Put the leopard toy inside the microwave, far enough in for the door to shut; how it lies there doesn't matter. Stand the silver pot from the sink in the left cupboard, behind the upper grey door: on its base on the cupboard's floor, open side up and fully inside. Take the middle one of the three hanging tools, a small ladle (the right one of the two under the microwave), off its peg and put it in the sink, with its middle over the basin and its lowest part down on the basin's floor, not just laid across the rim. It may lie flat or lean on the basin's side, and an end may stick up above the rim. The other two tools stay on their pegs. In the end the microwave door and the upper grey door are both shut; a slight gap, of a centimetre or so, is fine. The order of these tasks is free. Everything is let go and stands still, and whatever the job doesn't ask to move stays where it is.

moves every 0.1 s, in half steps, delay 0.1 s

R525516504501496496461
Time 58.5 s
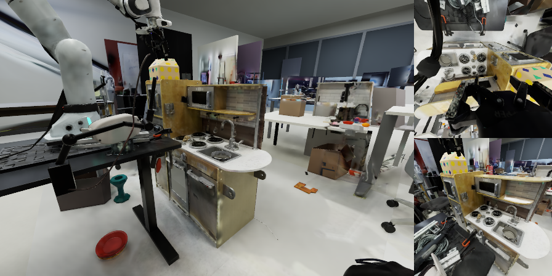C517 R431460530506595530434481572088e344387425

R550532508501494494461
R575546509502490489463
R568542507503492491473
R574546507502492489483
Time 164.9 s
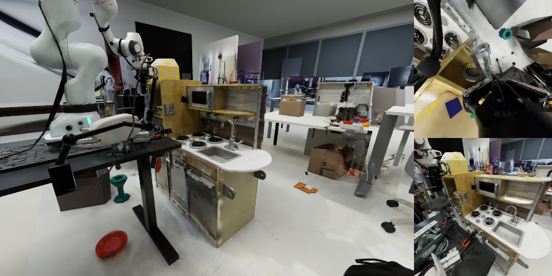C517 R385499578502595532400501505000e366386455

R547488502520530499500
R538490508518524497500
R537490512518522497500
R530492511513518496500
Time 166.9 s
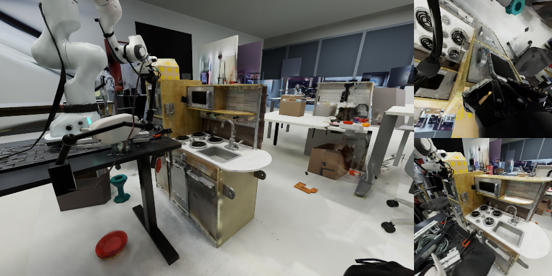C517 R400499580514589544405500532000e367386456

R484500480496494499500
R466504455490488502500
R447506430485484505500
R447506430485486507500
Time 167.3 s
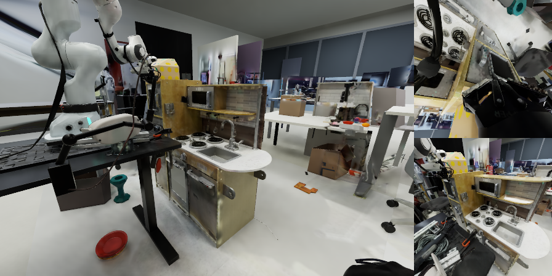C517 R399499580515589543404502529000e367386455

R451512413481482507500
R459520402479478508500
R468522406479480508500
R491534414481478507500
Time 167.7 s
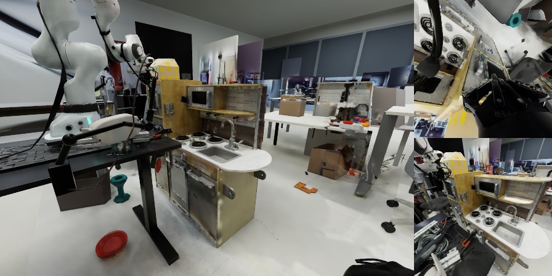C517 R393502571511592538403502523000e368385450

R515546420483476507500
R532556426485476507500
R537564433485476509500
R535568441487478508500
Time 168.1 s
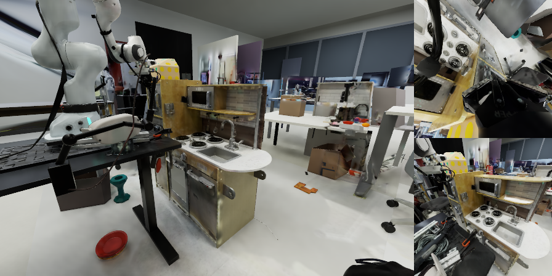C517 R399508562508594533401504514000e371385447

R536570449489478508500
R523556466491482506500
R529556471494484503500
R538558473496484503500
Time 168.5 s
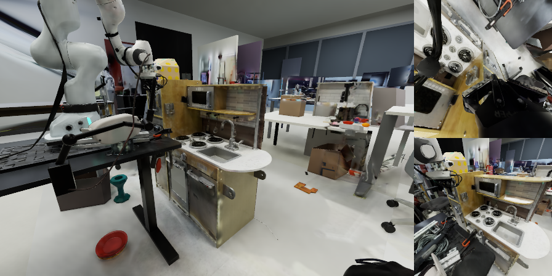C517 R406516555504596528400502506000e372386450

R550562471498484502500
R539550477498486500500
R548544486500490498540
R555542491504492497540
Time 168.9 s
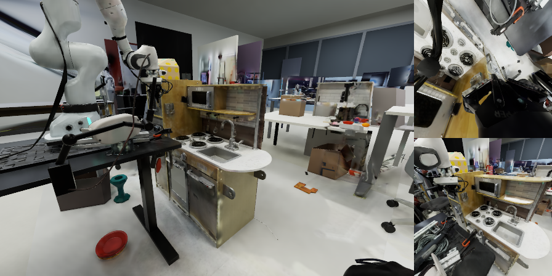C517 R414524550501596528400500502002e368387459

R565546491506492499540
R546538494504492501532
R549536500507494503523
R552534507513496504514
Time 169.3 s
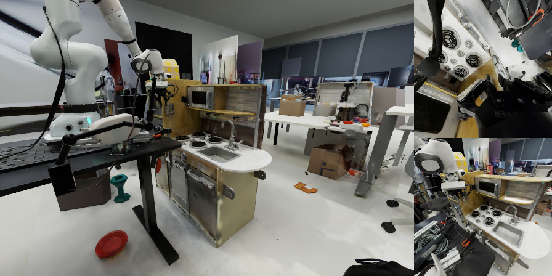C517 R424529546504595530400504501035e364390469

R563534512519500505505
R547526514517498505500
R552524519521500504500e528526546
R555524527525502504500
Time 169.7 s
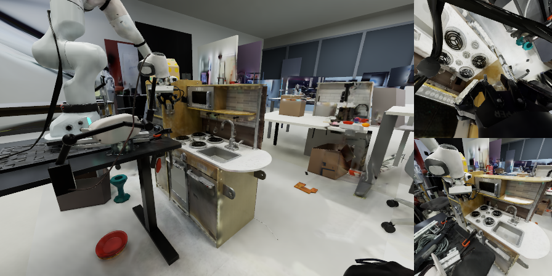C517 R435534544505594534400504504045e366393478

R566524529529504505500
R551518528525502504500
R558518533529502501500
R562518540530504499500
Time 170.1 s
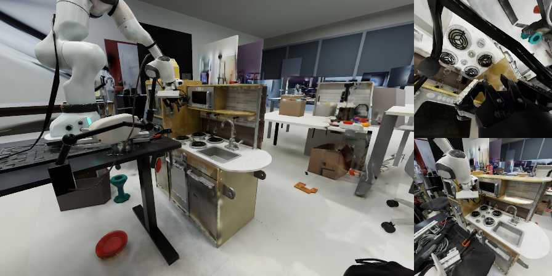C517 R445538543506590542400503510045e371397484

R571522545534506498500
R583526547537508494500
R590528550539508491500
R588526552539508489500
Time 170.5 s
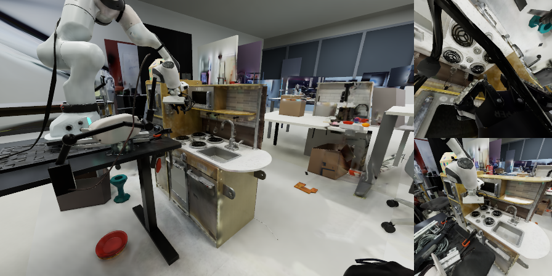C517 R456543544510584553401501516045e376403490

R589526556538508487500
R590524562540508487500
R586522562540508485500
R588522564540510483500
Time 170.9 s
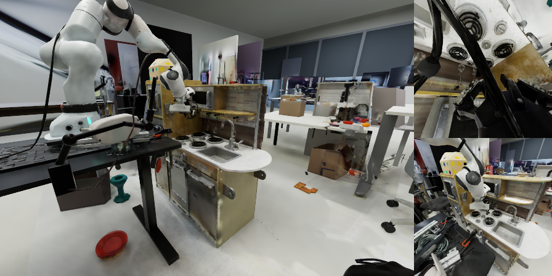C517 R469549547517575564403501524045e383412496

R590520566541510481500
R588516564539510481500e555570527
R592516565541510479500
R596514565541512479500
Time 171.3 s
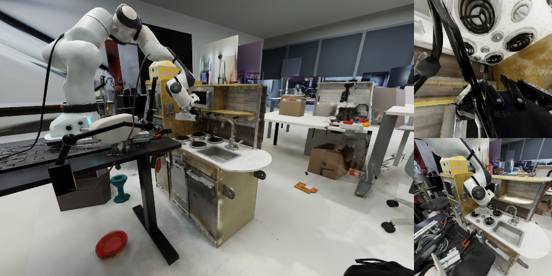C517 R480555551525563573405501532045e391422501

R594510563541512479500
R596510563541512477500
R596508563539512477500
R592506561536510475500
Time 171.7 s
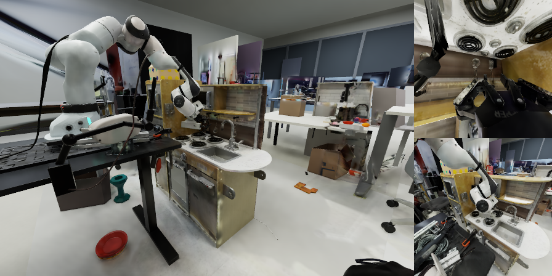C517 R492560555535549580408500540045e400433503

R572496553529506479500
R563490550527506479500
R557484547525506479500
R553478548525506479500
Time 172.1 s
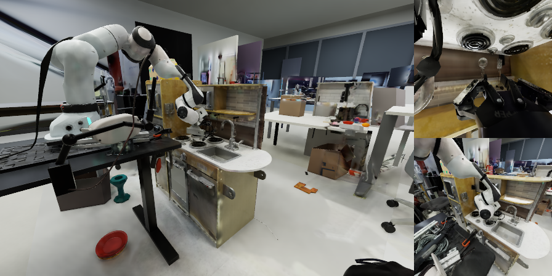C517 R501566558541539583411498545045e406443503

R548476544521504480500
R544474541519504481500
R539472538517504481500e524522486
R535470537517502481500e526518483
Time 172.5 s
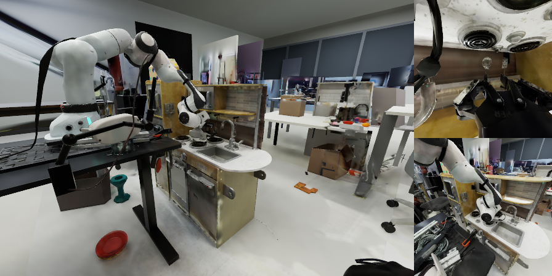C517 R506568560544532584412497548045e409449503

R534468535517502481500
R536466532517504481500
R532466531515504481500
R524466530511502484500
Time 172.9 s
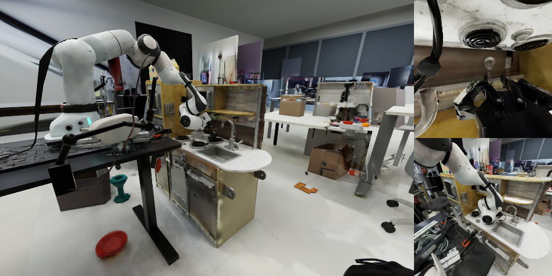C517 R509569561546528584413496549045e412452501

R517464530509500484500e507502495
R515462530509500484500e505498495
R515460528509500484500
R513462526507500485500
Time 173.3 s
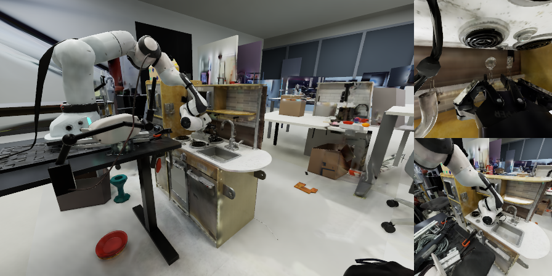C517 R510569562547527584413496550045e413453500

R510462525507500485500
R510466521506500487500
R504476513505500491500
R501486506
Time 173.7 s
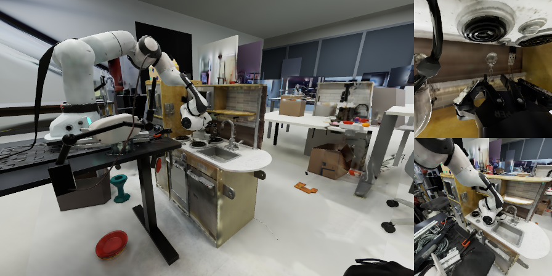C517 R511566565548522585413499549045e414453500

R500492500
R498496498
R498498498
R498498498
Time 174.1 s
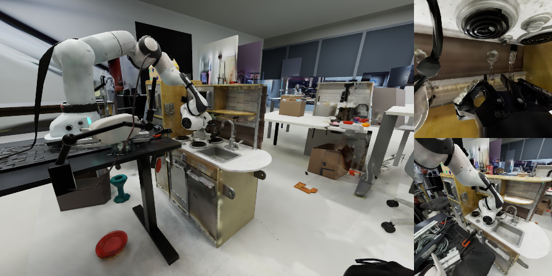C517 R512565565548520585413501549045e414453500

R498498498
R498498498
R498498498
R498498498
R496500499
R495500497
R496500499
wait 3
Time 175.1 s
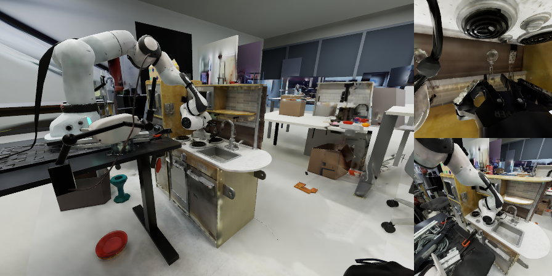C517 R512564565548520585413500549045e413453500

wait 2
R512506522500502500500
R521510541
R527512550500504500500
R533518553
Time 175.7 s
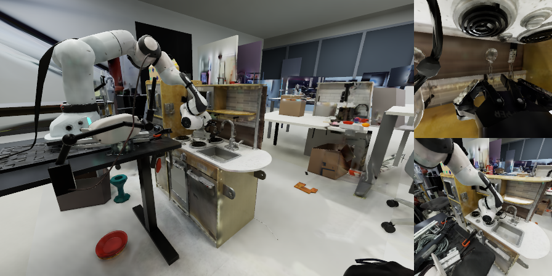C517 R512563567549519585413500550045e413453500

R535526549500504498500e517550493
R534530543e520552488
R532532535
R535528524500504498500
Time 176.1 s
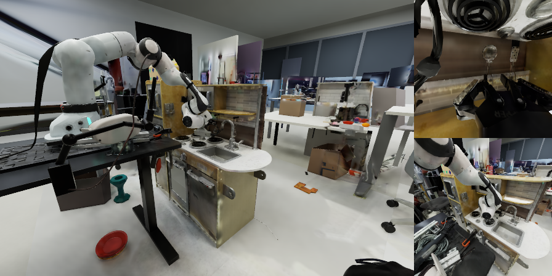C517 R513563574549519585414499550045e414455500

R534526519
R531524517
R529524517
R529524517e520540484
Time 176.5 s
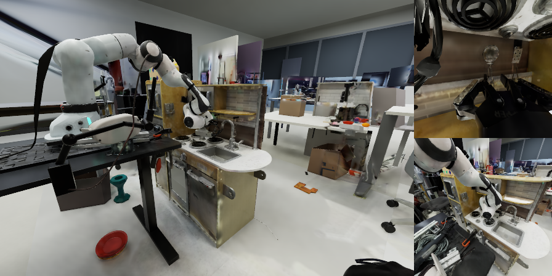C517 R515564577550519585414500551045e415458499

R527524516e521538482
R526522510
R523522504
R518522501496502499460
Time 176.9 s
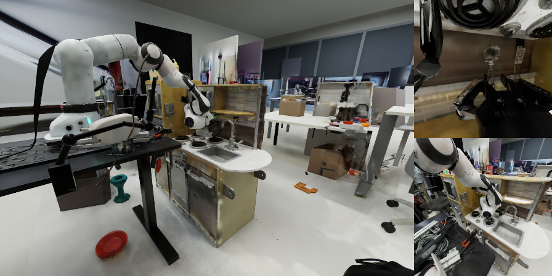C517 R517565579551518584415499552045e416460498

R514522502496500499460
R513520504496500499460
R513520502496500499469
R513516504498500498478
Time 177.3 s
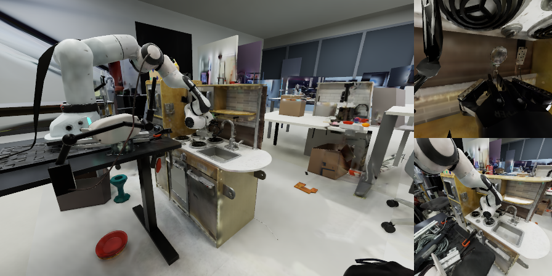C517 R518566579552518584415500553021e416461498

R511514502498500500482
R504514501498498500482
R500512500498498500482
R496512499
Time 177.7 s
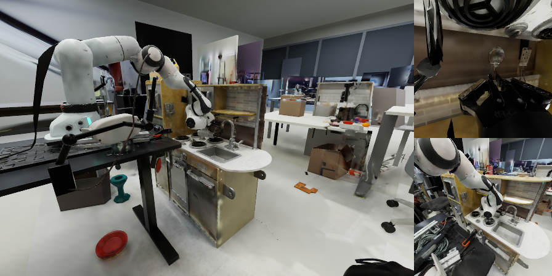C517 R520566579552518584415501553018e417463497

R493510497
R491510497
R491510497
R491510497
R491510497
R491510495
R491510495
R489510496
R489510496
R489510496
R489510496
R494486499
R498464502
R496456503
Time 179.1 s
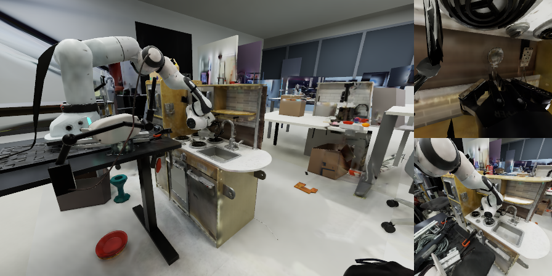C517 R520566580552518584415501553018e418463497

R496448503
R492450501
R487456496
R478462488
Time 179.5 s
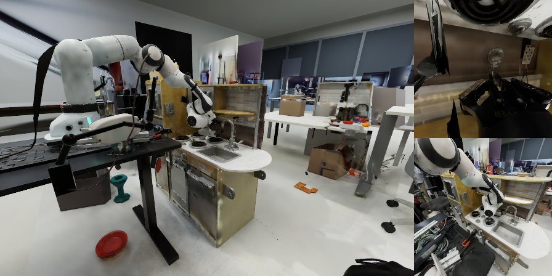C517 R521564580552519583415502552018e417462497

R471464483
R469464485
R465462486
R463460488
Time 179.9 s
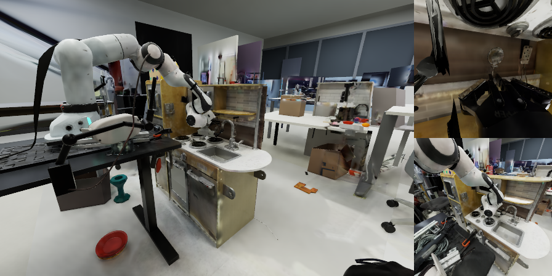C517 R520564578552521583415501553018e417459497

R463460488506498499490
R463460488506498499490
R465460488506498499490
R465460484
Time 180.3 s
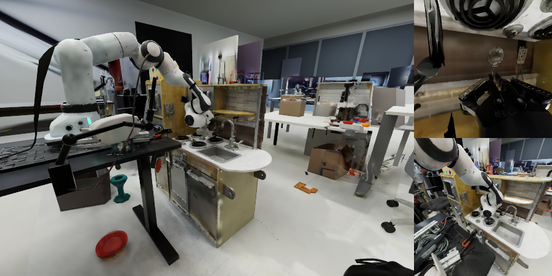C517 R518564576552521583415501553018e417457497

R469460485
R474460488506498497490
R479458494506498497490
R481458497506498497490
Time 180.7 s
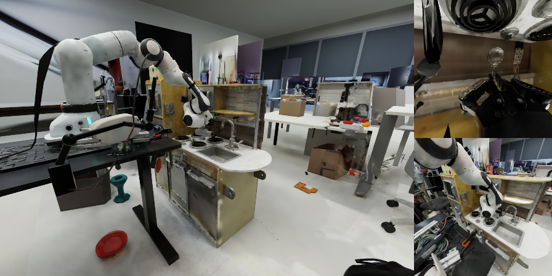C517 R516564574552522583415501553017e417455497

R484458499506498497490
R484460501506498497490
R485468496
R486484490
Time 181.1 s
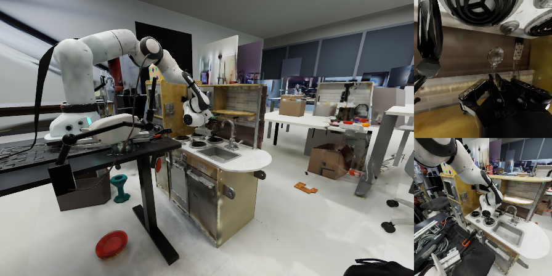C517 R515560576551519584415501552017e416453497

R488498488
R490510488
R496510490
R503508493
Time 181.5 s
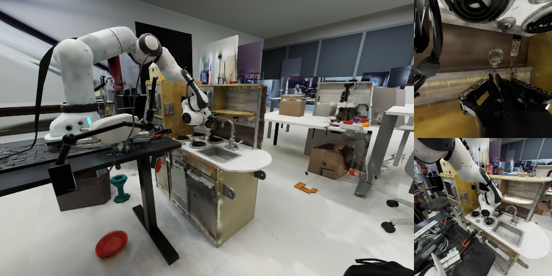C517 R513558575551519584415500552017e415450497

R506506497
R506504501
R507504503
R505504503
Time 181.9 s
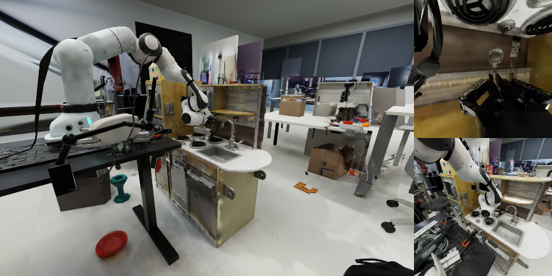C517 R513559574551519584415501552017e415450497

R505504503
R505504503
R505504503
R505504503
R505504503
R505504503
R502504502
R502504500
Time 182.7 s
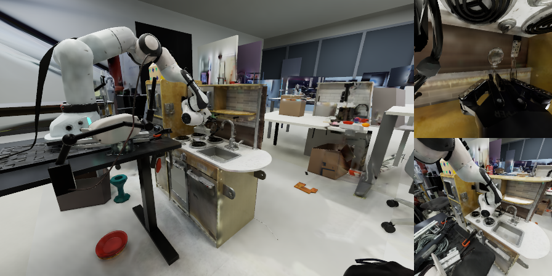C517 R513559574551519584415501552017e415450497

hold
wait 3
R484506476
R466512453
R445516430
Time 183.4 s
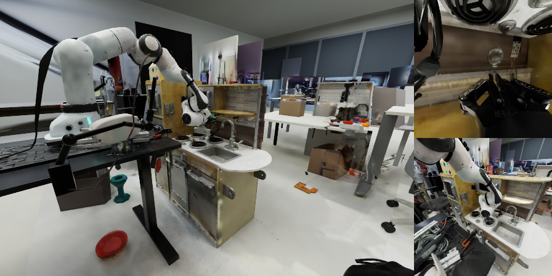C517 R513560574551519584415501552017e415450497

R449508438
R449496428492494503490
R452482419485490505490e479432496
R451474413481486507490e475422496
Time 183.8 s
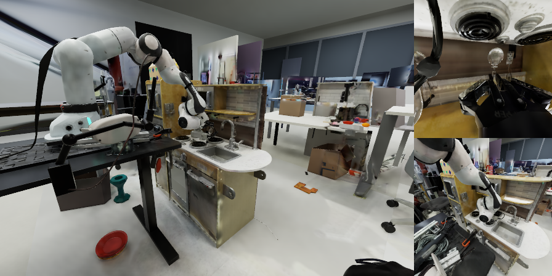C517 R509565565551522583415500552017e415449497

R444470408477480510490
R437472407474478515490
R435476408474478517490
R439482405473478519490e469430495
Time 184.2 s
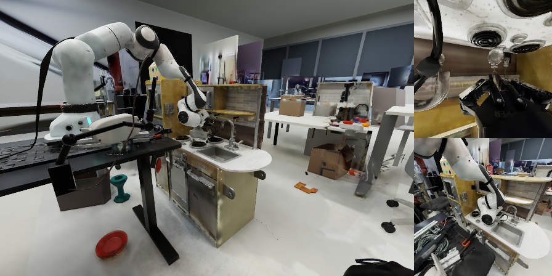C517 R506564552544534583411504545017e413442497

R442488400469478520490e469438497
R444490412471480519490
R453498415467480518490
R462506411465480518490
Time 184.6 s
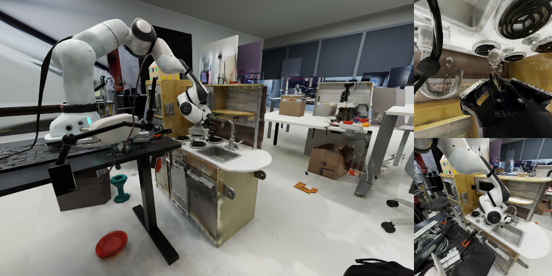C517 R502564538533548581407504536017e411437496

R469506426470484515490
R483512424466484514490
R491520422462482515490
R491518439468484512490
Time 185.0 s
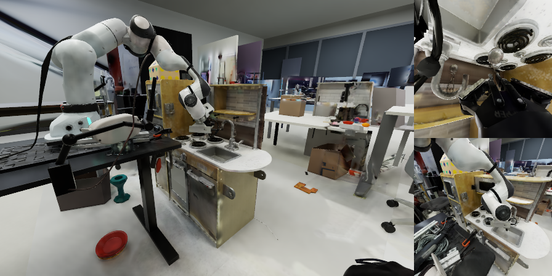C517 R501566526524563574404504527017e410435496

R506524440465484510490
R517538436461482511490
R513540445465484510490
R522546439461482511490
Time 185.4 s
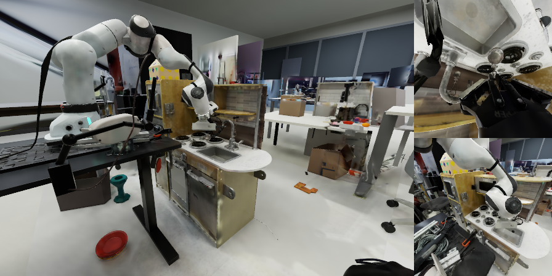C517 R504567517516574565402505519017e411436496

R527552432457482509490
R520546442463484508490
R526550439461484509490
R529554432459482509490
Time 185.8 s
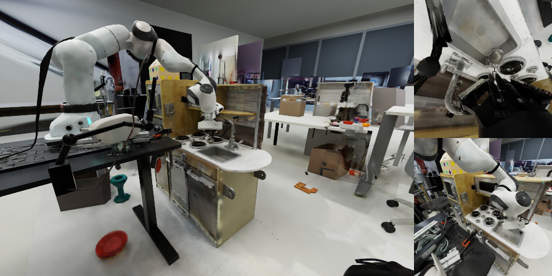C517 R508572510509584553401505509017e413442497

R524546441465486508490
R527560443465486508490
R526574441465486508490
R520566450471490507490e526560487
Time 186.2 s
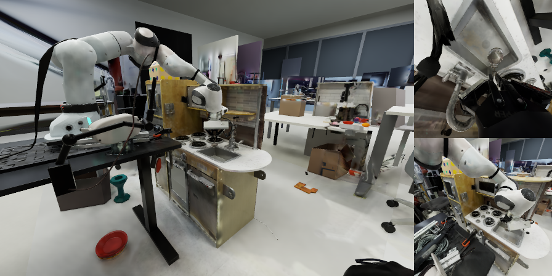C517 R512578503503592539400503501017e414450498

R519580458477492506490e530566483
R517590467481492505490
R516590473485492505490
R514598477487494504490
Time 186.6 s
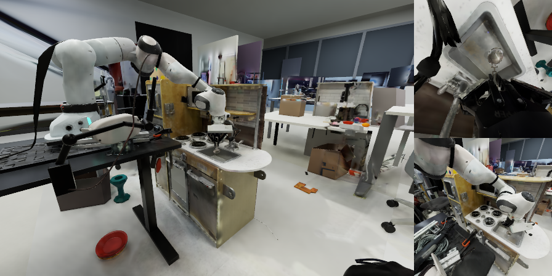C517 R515587499500596529400502495017e416459497

R513594480486494502490
R511588482488496502490
R509576484490496502490e530548462
R510558486492498503490e530532462
